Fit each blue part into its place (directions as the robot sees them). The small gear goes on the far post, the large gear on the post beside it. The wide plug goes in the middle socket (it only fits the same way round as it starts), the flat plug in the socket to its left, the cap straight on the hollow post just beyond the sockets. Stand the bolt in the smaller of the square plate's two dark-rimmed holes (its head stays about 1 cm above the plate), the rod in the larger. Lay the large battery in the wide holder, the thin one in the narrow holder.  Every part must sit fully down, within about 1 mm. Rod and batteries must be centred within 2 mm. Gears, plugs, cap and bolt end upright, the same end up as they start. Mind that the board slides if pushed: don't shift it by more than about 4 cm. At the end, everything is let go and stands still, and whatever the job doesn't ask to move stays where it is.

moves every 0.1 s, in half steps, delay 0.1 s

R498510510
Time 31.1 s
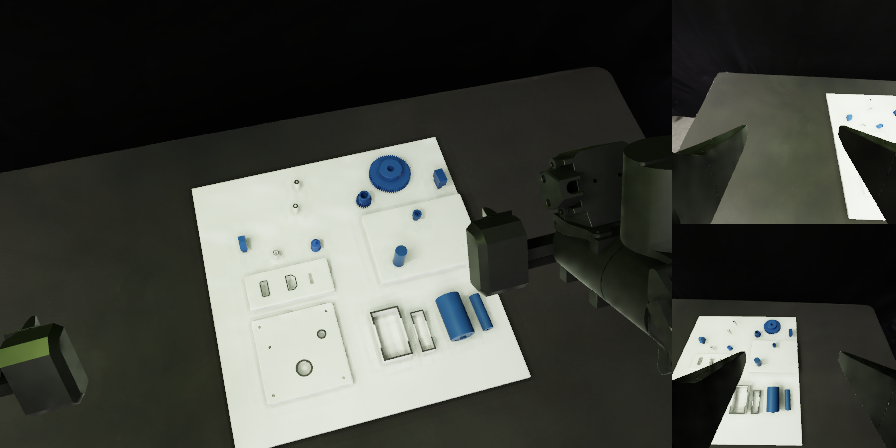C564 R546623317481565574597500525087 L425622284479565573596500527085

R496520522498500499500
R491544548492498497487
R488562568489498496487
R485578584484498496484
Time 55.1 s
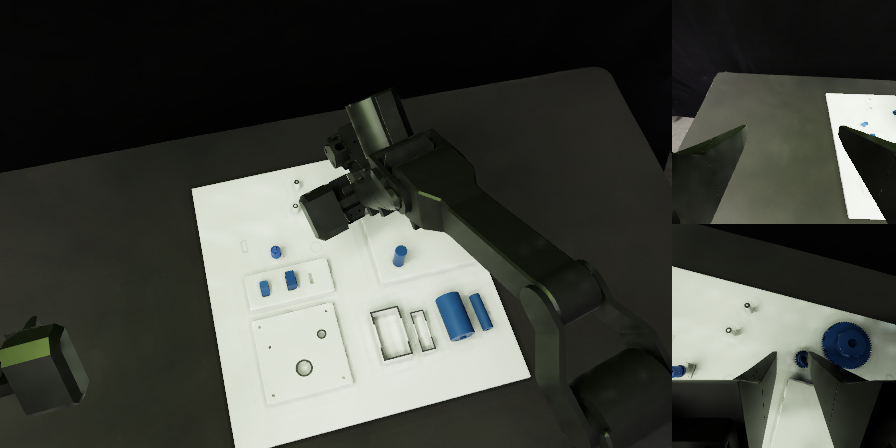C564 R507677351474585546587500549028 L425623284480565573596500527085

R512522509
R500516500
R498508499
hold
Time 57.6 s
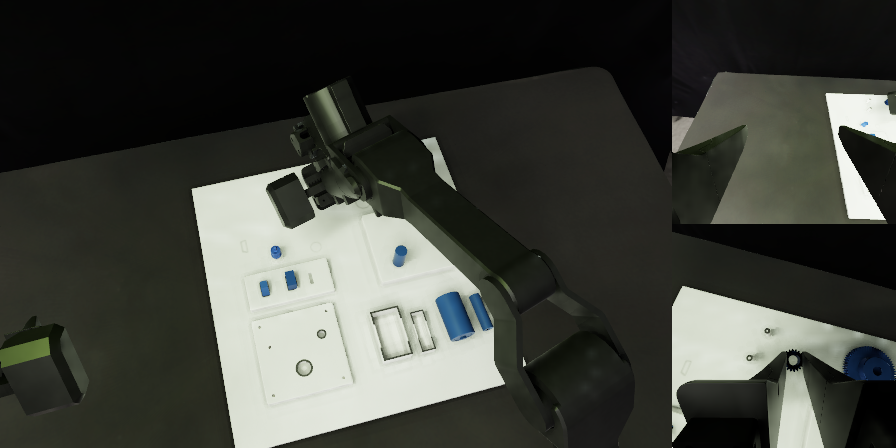C564 R492676354473585546587500549012 L425623284480565573596500527085

R466514505
R486516503
R496510501
R502504501
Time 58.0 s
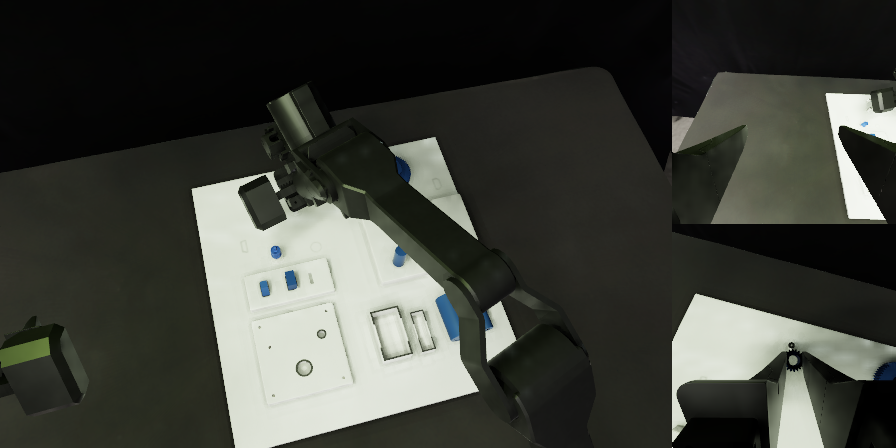C564 R487679355474585546587500549012 L425623284480565573596500527085

hold
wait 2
R495500509
R487500519
R489502519
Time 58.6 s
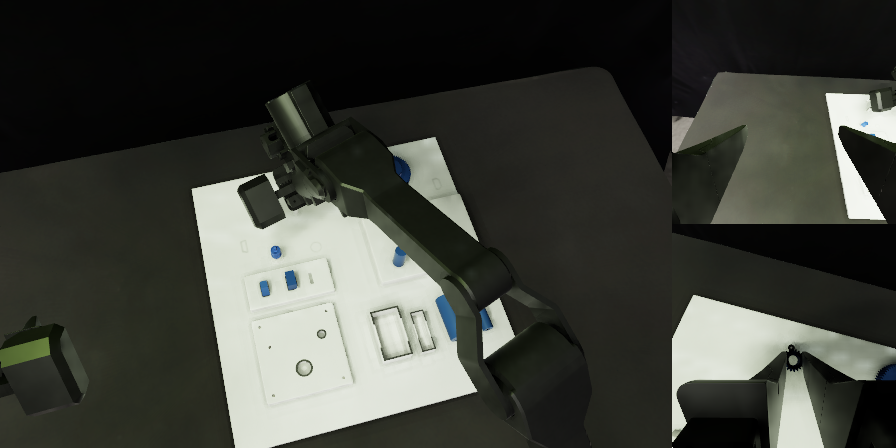C564 R486679356474585546587500549012 L425623284480565573596500527085

R493502514
R495504507
R499504504
R500508500
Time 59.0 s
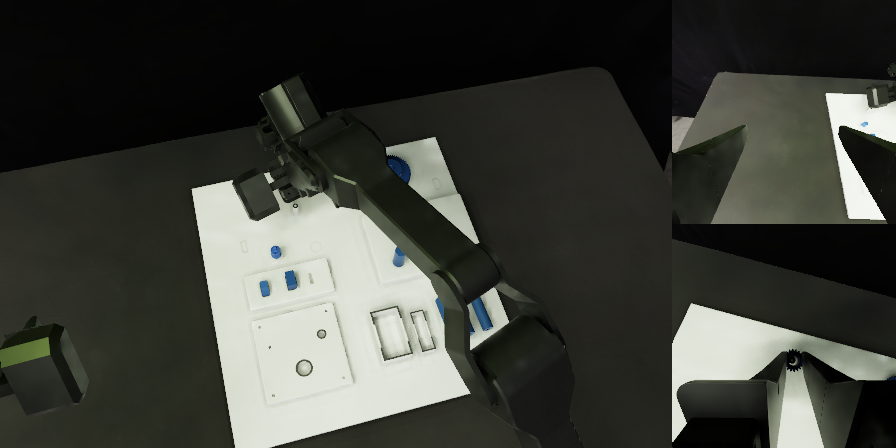C564 R485679359474585546587500549012 L425623284480565573596500527085

R500508500
R500514500
R500518500
R500522500
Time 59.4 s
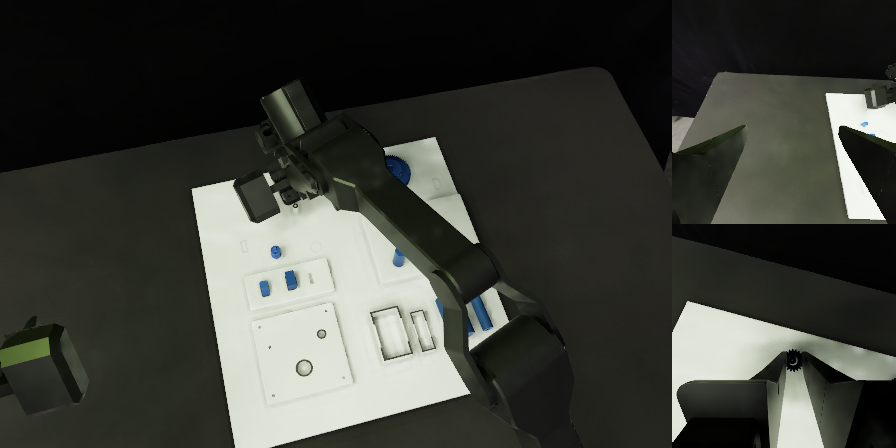C564 R485681359474585546587500549012 L425623284480565573596500527085

R498520499
R499514502
R499510502
R500506500
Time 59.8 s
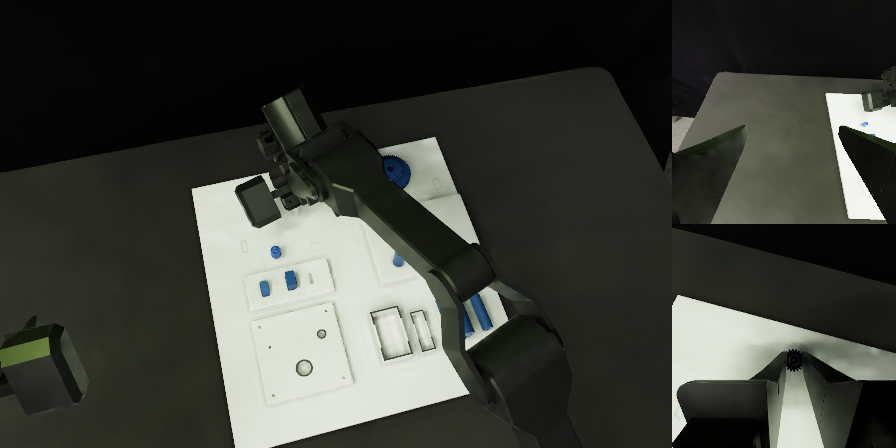C564 R485685359474585546587500549012 L425623284480565573596500527085

hold
hold
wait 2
R500500500499502502514
R502500501499502502511
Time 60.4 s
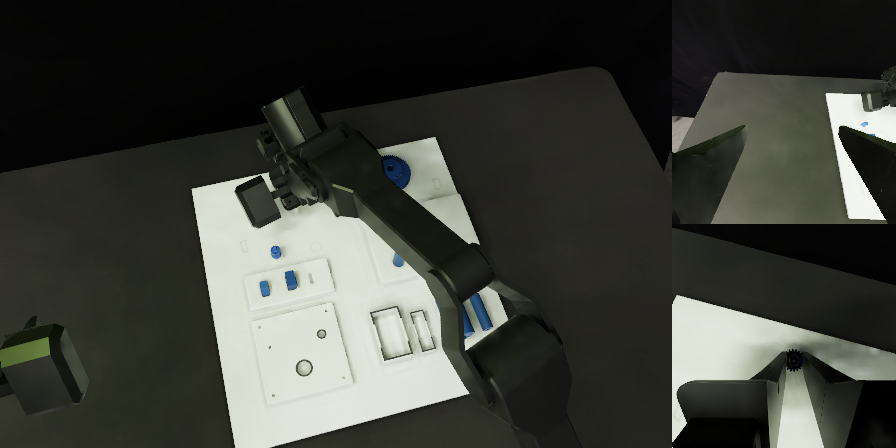C564 R485685359474585546587500549012 L425623284480565573596500527085

R499502497500500500510
hold
hold
hold
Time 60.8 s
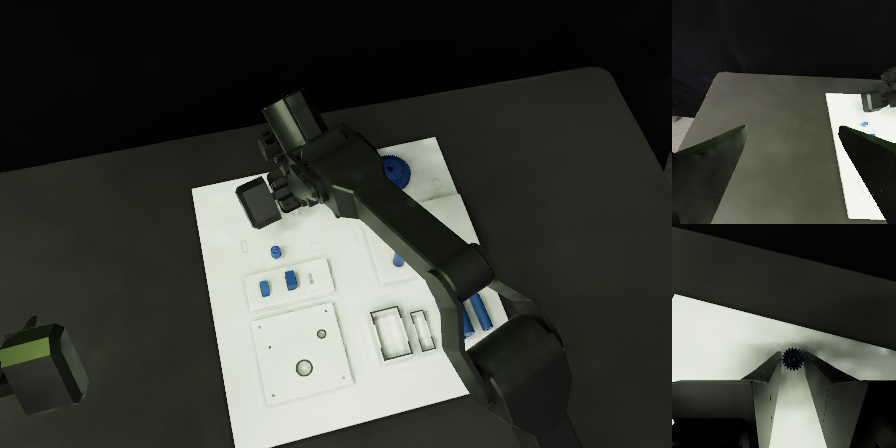C564 R485685359474585546588500548020 L425623284480565573596500527085

hold
R502486501
R503472499
R524462504500500500513
R548464509500502500513
R586480514500502500517
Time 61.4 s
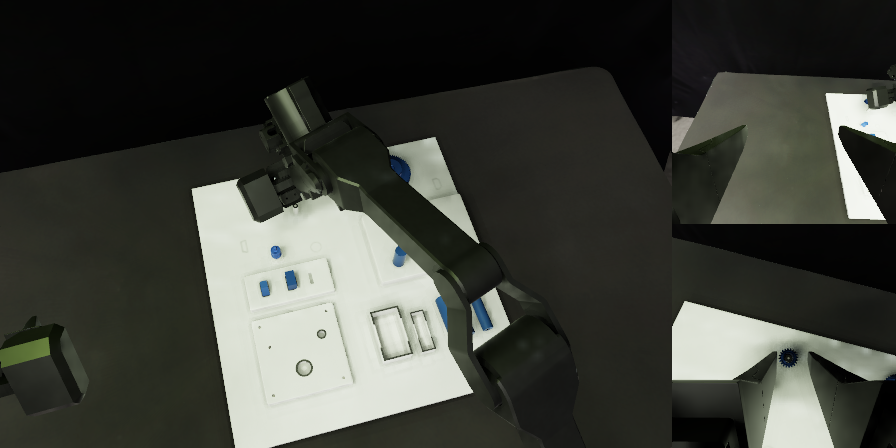C564 R488680359474585546588500548032 L425623284480565573596500527085

R611496517501502498510
R613504517501502498506
R605502516
R583508513
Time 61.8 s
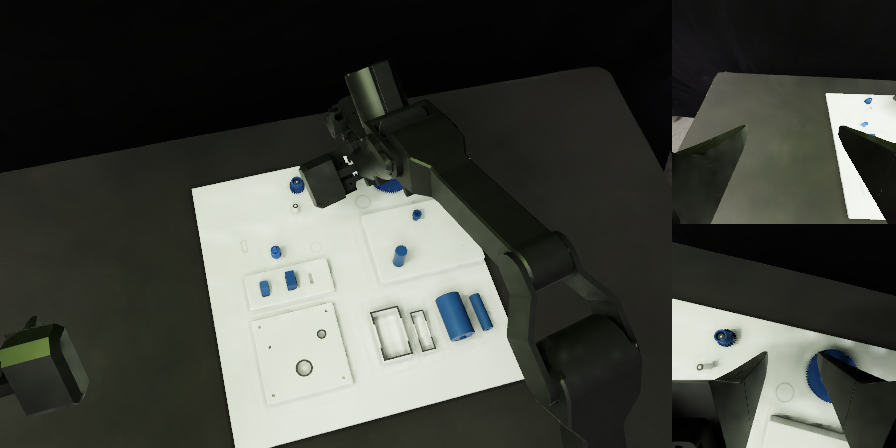C564 R509678363476585547589500546046 L425623284480565573596500527085

R568512512500502500500
R538516507
R512518502
R502510501
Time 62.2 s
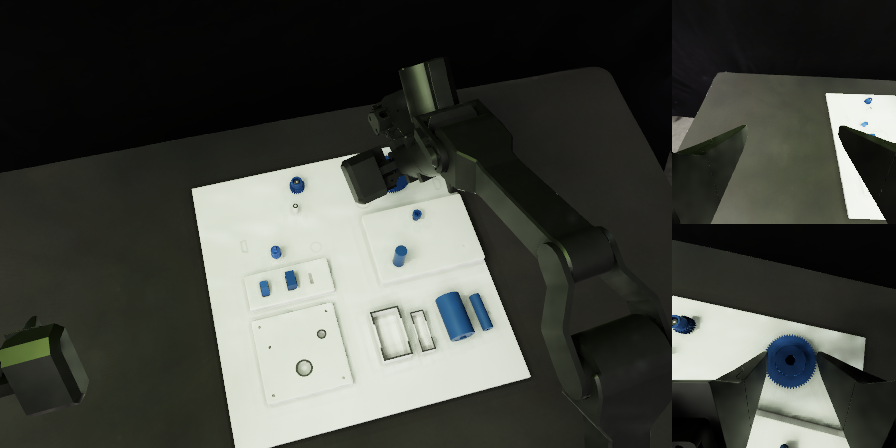C564 R520680365476585547589500545046 L425623284480565573596500527085

R501506498
hold
hold
hold
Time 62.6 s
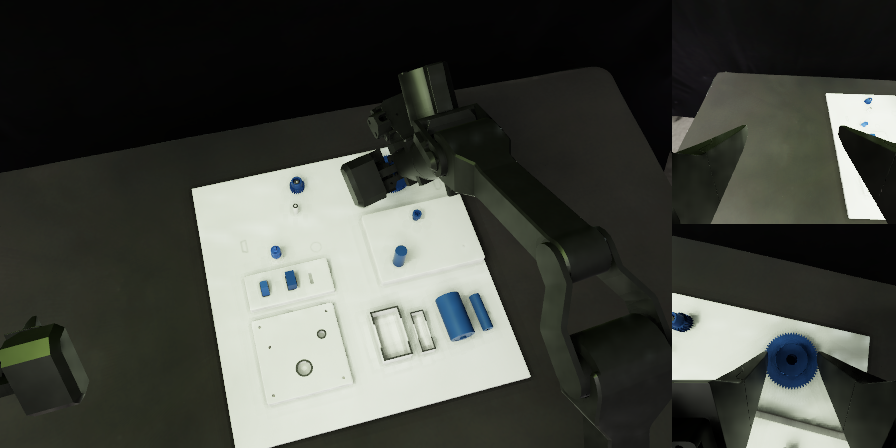C564 R520681364476585547589500545046 L425623284480565573596500527085

hold
R499510502
R494520500
R498522499
R500518500
R502508501500500500460
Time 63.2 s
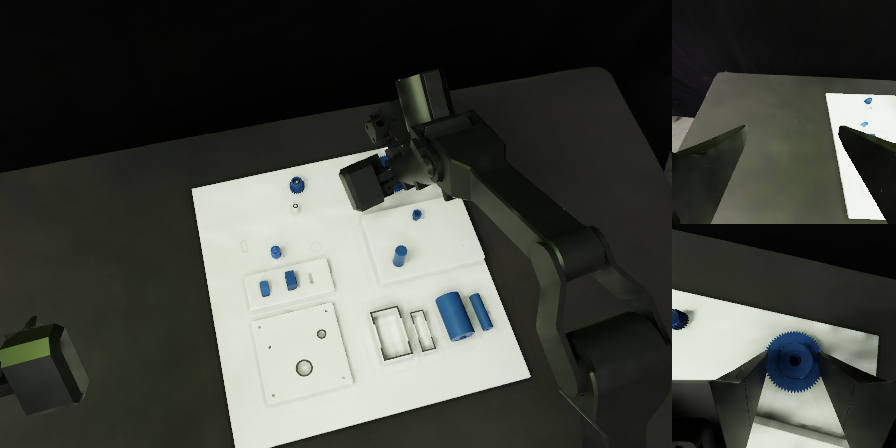C564 R519684364475585547589500546046 L425623284480565573596500527085

R499502502500500500460
R500500500500500500469
R500502500500500500472
R500502500498500499472
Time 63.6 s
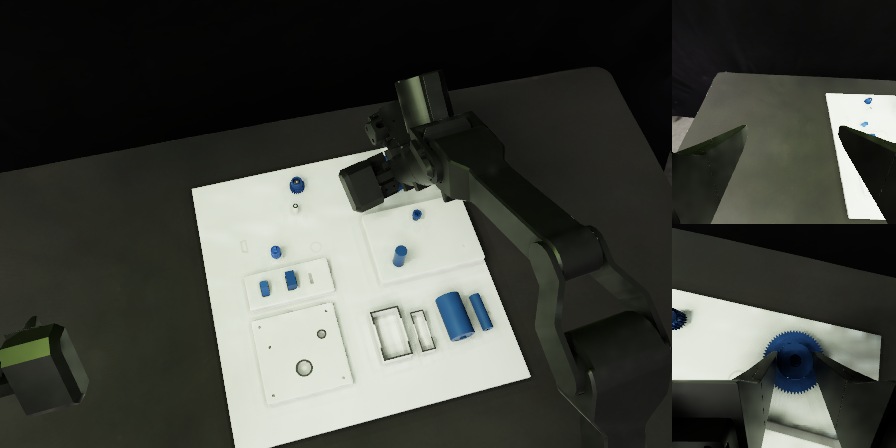C564 R519685364475585547589500546029 L425623284480565573596500527085

R501502498498500499472
R500484500
R498470499
R474454489
